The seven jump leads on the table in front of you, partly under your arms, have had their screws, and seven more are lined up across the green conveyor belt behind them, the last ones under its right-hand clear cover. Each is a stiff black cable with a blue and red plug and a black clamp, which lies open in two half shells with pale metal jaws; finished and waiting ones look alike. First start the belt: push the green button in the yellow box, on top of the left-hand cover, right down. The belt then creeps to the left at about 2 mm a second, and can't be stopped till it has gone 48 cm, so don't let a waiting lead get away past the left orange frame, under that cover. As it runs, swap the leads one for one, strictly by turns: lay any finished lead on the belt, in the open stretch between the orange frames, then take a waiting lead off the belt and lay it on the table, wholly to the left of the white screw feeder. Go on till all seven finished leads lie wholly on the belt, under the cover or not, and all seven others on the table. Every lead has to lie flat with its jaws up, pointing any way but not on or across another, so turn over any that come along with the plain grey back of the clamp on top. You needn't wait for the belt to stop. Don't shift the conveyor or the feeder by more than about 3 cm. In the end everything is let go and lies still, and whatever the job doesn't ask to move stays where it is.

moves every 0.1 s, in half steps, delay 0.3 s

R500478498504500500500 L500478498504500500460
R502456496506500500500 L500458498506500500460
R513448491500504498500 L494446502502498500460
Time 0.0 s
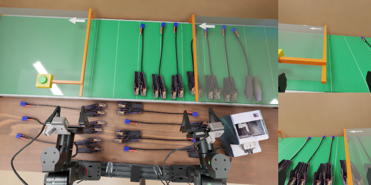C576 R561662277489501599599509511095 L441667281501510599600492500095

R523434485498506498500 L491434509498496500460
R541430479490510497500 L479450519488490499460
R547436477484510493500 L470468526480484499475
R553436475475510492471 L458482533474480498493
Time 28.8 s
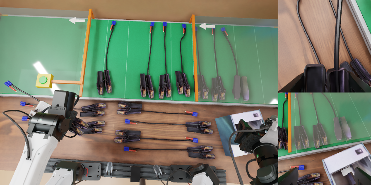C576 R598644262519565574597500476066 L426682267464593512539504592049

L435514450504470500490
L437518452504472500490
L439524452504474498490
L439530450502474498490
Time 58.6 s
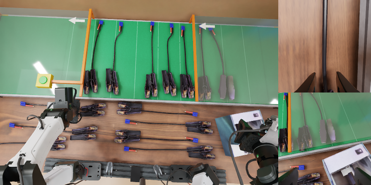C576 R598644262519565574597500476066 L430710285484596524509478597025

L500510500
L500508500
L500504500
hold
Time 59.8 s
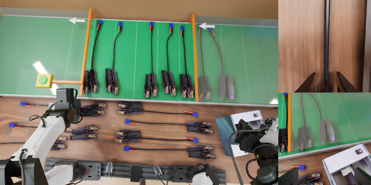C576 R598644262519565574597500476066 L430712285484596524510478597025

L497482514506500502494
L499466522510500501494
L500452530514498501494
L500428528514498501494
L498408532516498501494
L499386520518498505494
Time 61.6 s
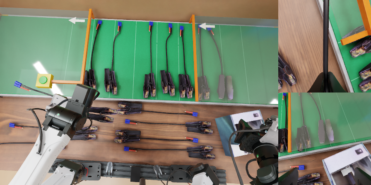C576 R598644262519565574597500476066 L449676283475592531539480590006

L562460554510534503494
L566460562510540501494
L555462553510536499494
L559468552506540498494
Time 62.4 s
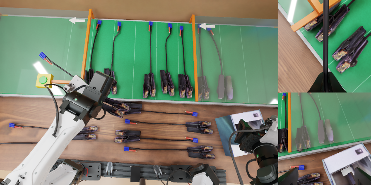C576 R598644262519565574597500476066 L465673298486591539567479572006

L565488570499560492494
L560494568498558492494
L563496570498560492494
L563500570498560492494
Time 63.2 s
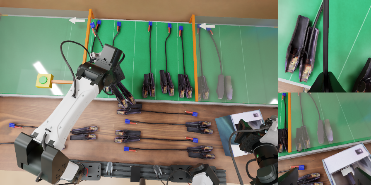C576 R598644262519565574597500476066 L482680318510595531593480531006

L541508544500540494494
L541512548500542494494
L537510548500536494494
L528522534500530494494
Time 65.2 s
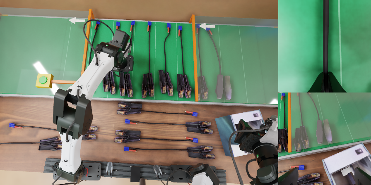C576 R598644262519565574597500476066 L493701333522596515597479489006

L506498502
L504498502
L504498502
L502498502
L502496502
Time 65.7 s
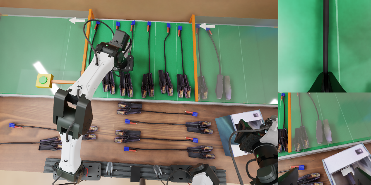C576 R598644262519565574597500476066 L493701333523596515597478489006

L502496502
L502496502
L502496502
L502496502
L502496502
L502496502
L502496502
L502496502
L502496502
L500496502
L500498502
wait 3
L502492506502500500518
L503488510504500498518
L503472512506500498513
L505464510506500498500
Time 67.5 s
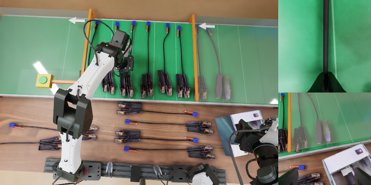C576 R598644262519565574597500476066 L493701334524596515597478489010

L502442508508500498500
L500426500506500498500
L501410490506500500500
L507392488508498501500
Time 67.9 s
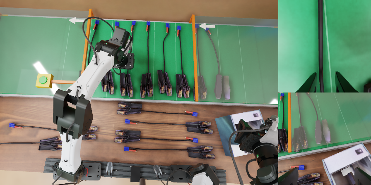C576 R598644262519565574597500476066 L494697336525595519597477488023

L528414472513492509540
L552440459517488519540
L549466455515486519519
L545484451514482525500
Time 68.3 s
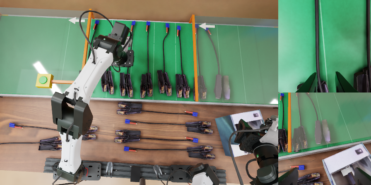C576 R598644262519565574597500476066 L497687334523595520597479489053

L531490456512476527500
L516486467514474527500
L512496469511478523500
L503504478509482519500
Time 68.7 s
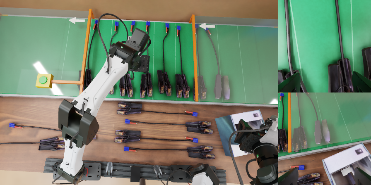C576 R598644262519565574597500476066 L508685328514596526599488490063

L495510482507484518500
L491514485505486516500
L487522487501490514500
L485530489499492512500
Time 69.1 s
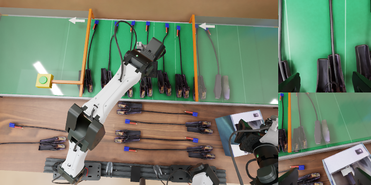C576 R598644262519565574597500476066 L512685324505595531600496496063

L483536491499494510500
L483540489499494510500
L483536487497496510500
L485530489497496510500
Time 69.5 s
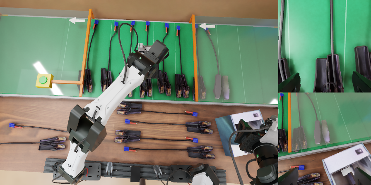C576 R598644262519565574597500476066 L513686324502595533600498499063

L487528491499496508500
L487528491499496508500
L485528489497496510500
L485522489497496510500
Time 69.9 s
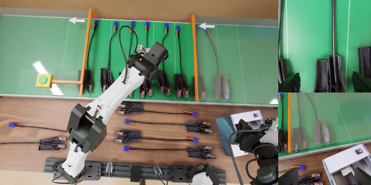C576 R598644262519565574597500476066 L512688324502595533600498499063

L487520489499498510500
L487520489499498508500
L487520489499498508500
L489514491498498506500
L496504496
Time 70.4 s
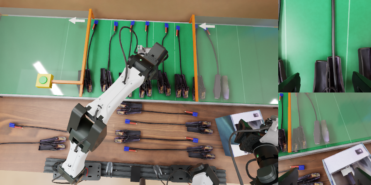C576 R598644262519565574597500476066 L512690323501595532600499500063

hold
hold
hold
hold
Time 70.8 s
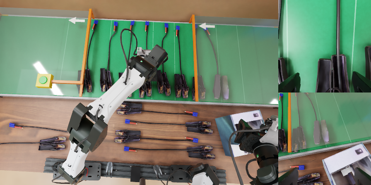C576 R598644262519565574597500476066 L511692322498595532600502500063

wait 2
L504514500
L506528500
L506528498
L504528496
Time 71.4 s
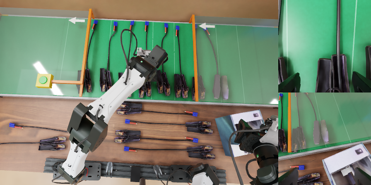C576 R598644262519565574597500476066 L511692322498595532600502501063

L502530498
L502532498
L500530498
L500528500
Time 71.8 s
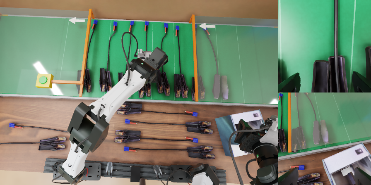C576 R598644262519565574597500476066 L512695322499595533600501500063

L500530500
L500528500
L500526498
L500524498
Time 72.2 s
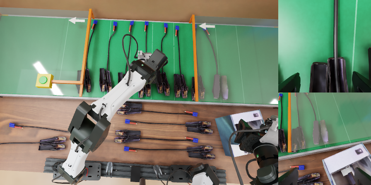C576 R598644262519565574597500476066 L512698322499594533600501501063

L500518498
L500516498
L500514498
L500514500
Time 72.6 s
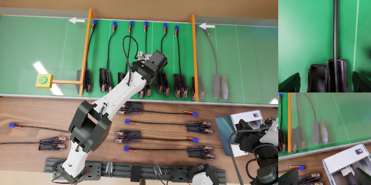C576 R598644262519565574597500476066 L512700322499595532600501501063

L500514500
L500512500
L500506500
hold
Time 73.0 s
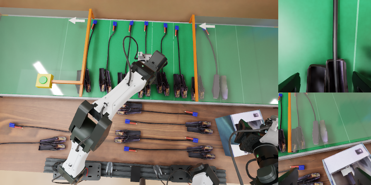C576 R598644262519565574597500476066 L512701322498595532600502501063

hold
hold
L498500500500500500467
L498500500500500500467
L500494502502500500483
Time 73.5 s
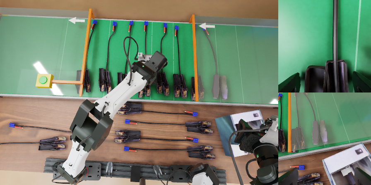C576 R598644262519565574597500476066 L512702322498595531600502501063

L502488506502500498484
L509470509504500496484
L513452513508500494490
L511422513509500491490
L511394511511500491490
L490380495512492493490
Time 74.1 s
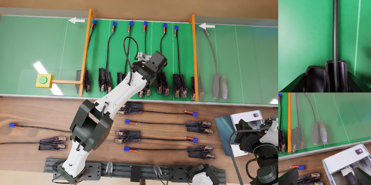C576 R598644262519565574597500476066 L512701322497595532600502501046

L469372478514484493490
L452370469520476493490
L440380466524472493490
L433398462522470495490
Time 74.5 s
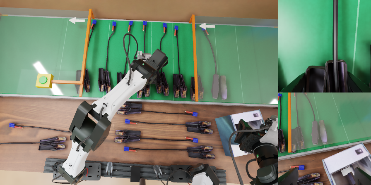C576 R598644262519565574597500476066 L509695319495595530600504503046

L452424473516476497490
L450430473516474497490
L440432466516472499490
L427426456518468499490
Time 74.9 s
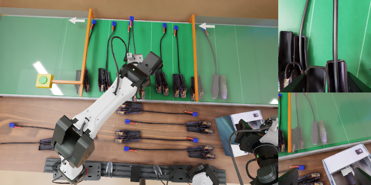C576 R598644262519565574597500476066 L501683313492593536599503516046

L446426471518474497490
L444426473518472499490
L436434468516470501490
L423434459516468501490
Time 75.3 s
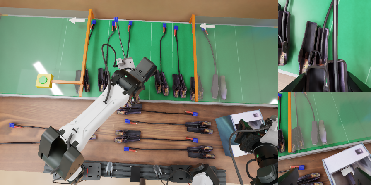C576 R598644262519565574597500476066 L492677307486592537596503528046

L442436472518474499490
L438434474518472499490
L430438468516468501490
L417438461514464503490
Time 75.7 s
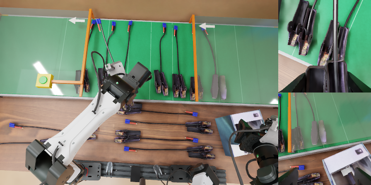C576 R598644262519565574597500476066 L484672301479590538591504540046

L436442474516472499490
L430448476516468499490
L418458469512466501490
L408462464510462503490
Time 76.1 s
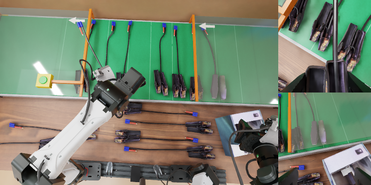C576 R598644262519565574597500476066 L476666295472588538585504552046

L406466464512460501490
L406476466514458499490
L408482466512460499490
L410492466508460499490
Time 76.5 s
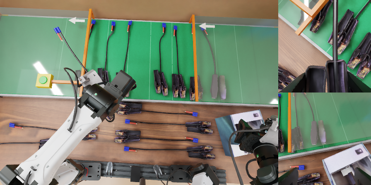C576 R598644262519565574597500476066 L465664290465587534576505565046

L410502466508462498490
L412508465506462498490
L414514465506464498490
L420520471506464496490
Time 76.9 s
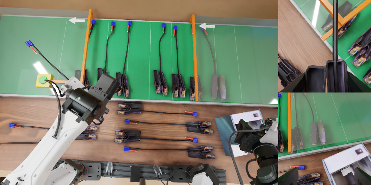C576 R598644262519565574597500476066 L451666285459587527561504579046

L420526471506464494490
L447512479506476494490
L451514479504478494490
L447522481505476492490
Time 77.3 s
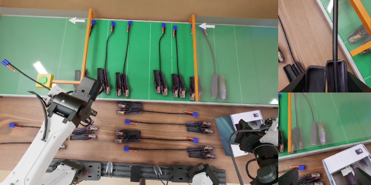C576 R598644262519565574597500476066 L438672280455588517544505590046

L430534474503470492490
L451522479501480492490
L455524483501482492490
L453534487503482490490
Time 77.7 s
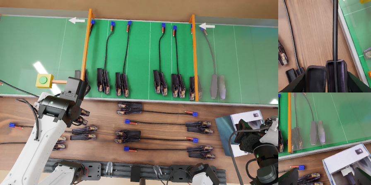C576 R598644262519565574597500476066 L428678277455589510529503596046

L441546482501478488490
L457534483499486490490
L463540488497488488490
L466554494497488486490
